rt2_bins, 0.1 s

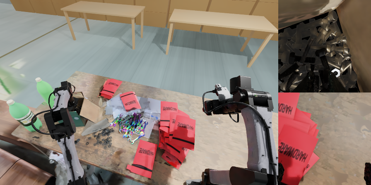R 274 -347 323, 50 2 -87, 1 -100 -1, 94. L 503 499 81, 22 21 -95, 93 -33 14, 19. Camera -123 46 867, 70 -3 -71, -5 -100 0

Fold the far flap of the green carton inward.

0 128 128 128 128 128 128 0 128 128 128 128 128 128 200
